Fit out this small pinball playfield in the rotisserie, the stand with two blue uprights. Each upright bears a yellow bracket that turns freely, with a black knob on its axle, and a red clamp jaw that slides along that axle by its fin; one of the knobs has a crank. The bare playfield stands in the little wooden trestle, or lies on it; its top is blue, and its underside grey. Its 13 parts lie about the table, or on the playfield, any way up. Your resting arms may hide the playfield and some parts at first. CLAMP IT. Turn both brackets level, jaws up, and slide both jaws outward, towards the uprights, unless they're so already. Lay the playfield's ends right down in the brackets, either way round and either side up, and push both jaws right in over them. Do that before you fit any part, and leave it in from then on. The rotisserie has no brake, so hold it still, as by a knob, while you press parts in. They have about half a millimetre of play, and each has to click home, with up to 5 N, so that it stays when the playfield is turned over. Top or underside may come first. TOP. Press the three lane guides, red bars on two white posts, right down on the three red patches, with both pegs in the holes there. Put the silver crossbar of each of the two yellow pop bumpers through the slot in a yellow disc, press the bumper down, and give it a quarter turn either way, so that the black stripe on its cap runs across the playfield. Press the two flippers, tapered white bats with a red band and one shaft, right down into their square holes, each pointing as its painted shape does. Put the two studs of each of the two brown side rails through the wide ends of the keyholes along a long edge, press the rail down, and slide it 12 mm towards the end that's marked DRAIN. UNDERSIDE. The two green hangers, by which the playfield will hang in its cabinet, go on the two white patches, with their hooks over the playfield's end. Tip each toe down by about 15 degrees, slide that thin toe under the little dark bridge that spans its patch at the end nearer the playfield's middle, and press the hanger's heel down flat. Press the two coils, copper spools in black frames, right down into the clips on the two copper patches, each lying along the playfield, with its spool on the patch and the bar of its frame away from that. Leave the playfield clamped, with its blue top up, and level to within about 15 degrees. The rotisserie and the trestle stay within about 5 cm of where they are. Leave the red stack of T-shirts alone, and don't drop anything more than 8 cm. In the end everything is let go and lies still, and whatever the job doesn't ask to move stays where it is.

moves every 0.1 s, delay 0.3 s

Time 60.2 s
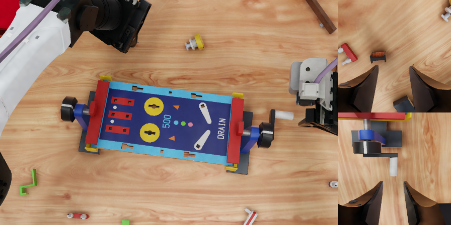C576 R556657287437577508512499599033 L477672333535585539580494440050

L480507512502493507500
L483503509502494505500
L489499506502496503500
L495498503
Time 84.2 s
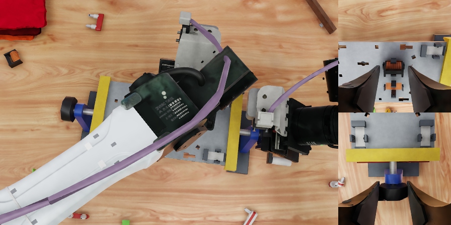C576 R538661279430571510513500599044 L506658291506587549599502486046

L500491500
L500484500
L501474500
L503467501
L499460501500501499500
L495458500499502499500
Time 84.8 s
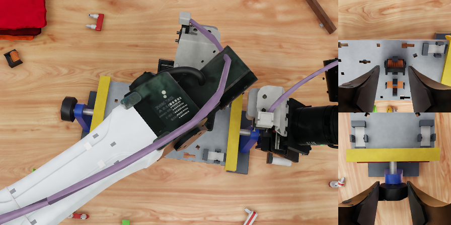C576 R538661279430571510513500599044 L506654291505587549599502486046

L480467503497507499500
L467479506495512498500
L459488508494514498500
L453485511494516495500
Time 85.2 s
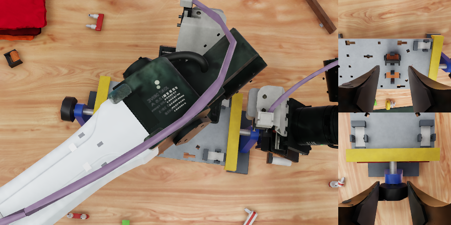C576 R538661279430571510513500599044 L507644292509586550599499484046

L459479512497518491500
L465480511498520490500
L466484513499521490500
L467486514499522489500
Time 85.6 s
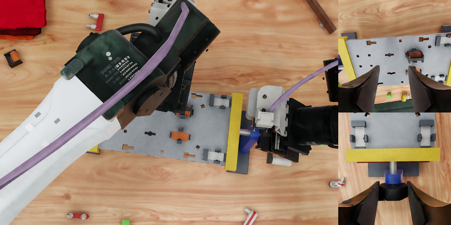C576 R538661279430571510513500599044 L490645295513592537597497474046

L468487513499522490500
L466487513499523489500
L466486512499523489500
L466487509498523490500
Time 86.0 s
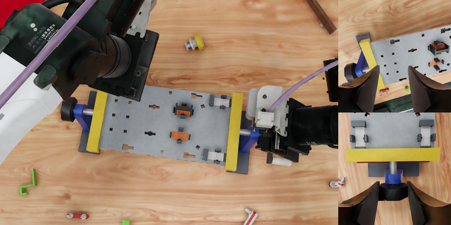C576 R538661279430571510513500599044 L479645299522593530593490464046

L465490509500522490500
L466495511502522490500
L466503511503521490500
L467510512506519489500
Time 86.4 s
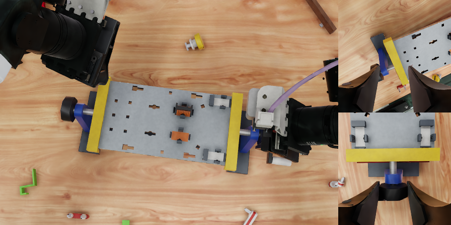C576 R538661279430571510513500599044 L466643303533592523585482451046

L468515512510518488500
L471518511512516487500
L472516516518514486500
L474509521523513485500
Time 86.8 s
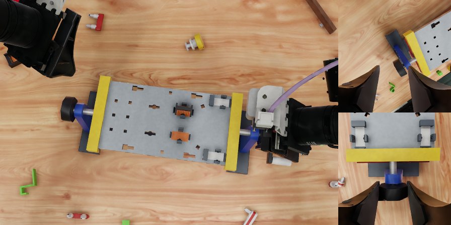C576 R538661279430571510513500599044 L452647306542589518577477440046

L478504522525512486500
L477500525527512486500
L477499526529511486500
L478499524528511487500
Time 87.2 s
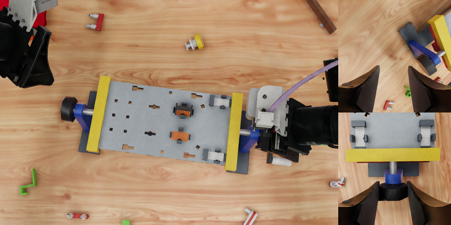C576 R538661279430571510513500599044 L440660308552583521569473433046

L476502523527510487500
L475503524528511487500
L477505523526510487500
L475512522524510487500
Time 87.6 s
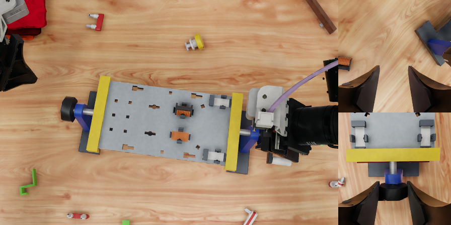C576 R538661279430571510513500599044 L431664311560574530564478426046

L476515520522510487500
L478513518522510487500
L486505514518509489500
L489499514518508491500
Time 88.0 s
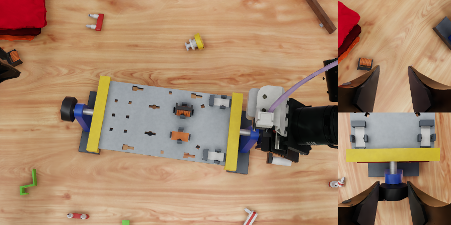C576 R538661279430571510513500599044 L421669316568562539559486420046

L492493515518507492500
L491491516517506492500
L489492514515505492500
L490492512513504493500
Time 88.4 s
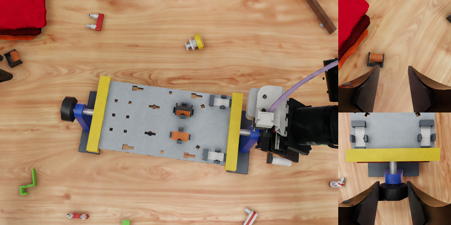C576 R538661279430571510513500599044 L416676318574553541553491416046

L493491509511504493500
L496491507510503493500
L496491507509503492500
L495492506509502492500
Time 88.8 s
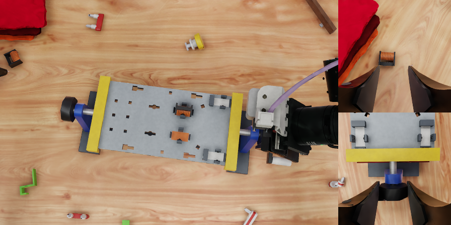C576 R538661279430571510513500599044 L412678320576548543551497414046

L496491506508502493500
L498490504506502494500
L500487504505501494500
L501486504505501494500
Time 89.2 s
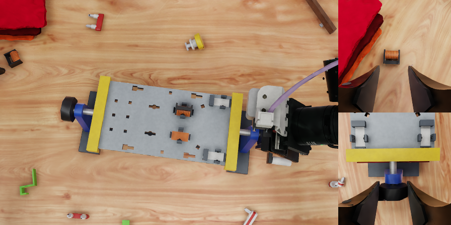C576 R538661279430571510513500599044 L410679321578545544550499413046

L502487503504501494500
L502488503504501494500
L501489503504500495500
L501493501503500496500
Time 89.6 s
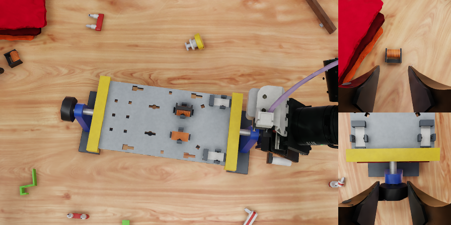C576 R538661279430571510513500599044 L410678322579543544549501413046

L501496500
hold
hold
hold
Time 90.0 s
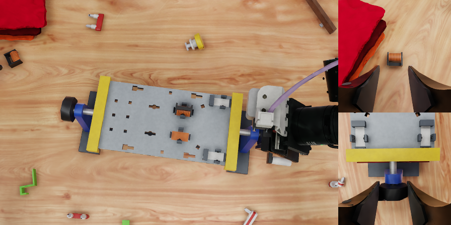C576 R538661279430571510513500599044 L410676323580538545549501413046

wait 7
L503508501
L506513502
L507515501498500501500
L507516503
L506516505
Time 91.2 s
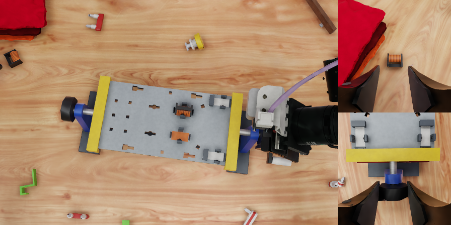C576 R538661279430571510513500599044 L410677322581538546549501413046

L506517504
L505516503
L504515502
L504515503
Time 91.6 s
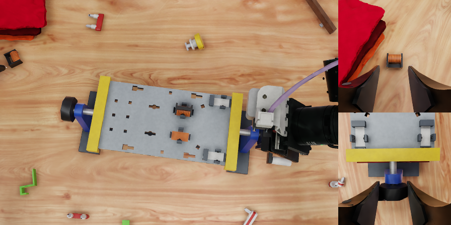C576 R538661279430571510513500599044 L411679323581537546549502413046

L505516503
L505516503
L504514502
L503511501
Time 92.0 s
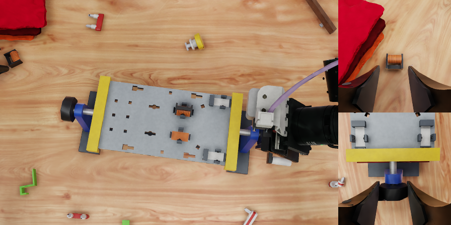C576 R538661279430571510513500599044 L412681324581537546549501413046

L502509501
L502508501
L502508501
L502508501
